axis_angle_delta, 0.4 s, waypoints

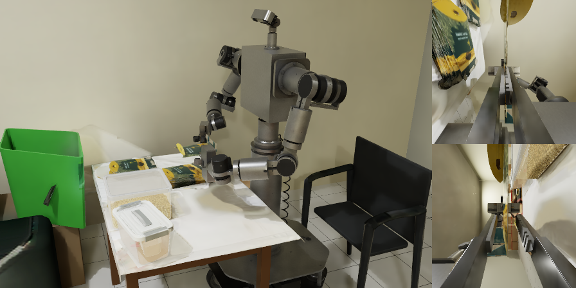R 308 -89 202, 42 91 -1, -1 -1 -100, 25. L 355 35 204, -1 -100 -1, 1 -1 100, 2. Camera 905 1739 908, -32 -88 -34, -94 34 0

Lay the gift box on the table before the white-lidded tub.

right position: -0.1 -2.0 1.2; gripper: 7.7
left position: 0.1 1.8 1.3; rotation: -0.52 0.85 -0.03 0.4; gripper: 0.0
